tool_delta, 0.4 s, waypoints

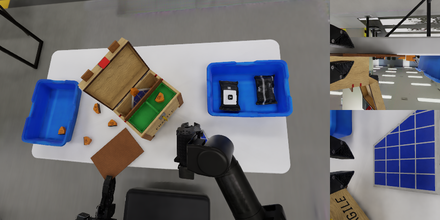R -26 771 124, 3 91 41, -100 0 7, 22. L -398 853 -90, 9 0 100, 0 -100 0, 23. Camera 855, -17 96 24, 99 17 0

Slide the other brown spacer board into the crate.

R500500500500500500501 L500501500500500500477
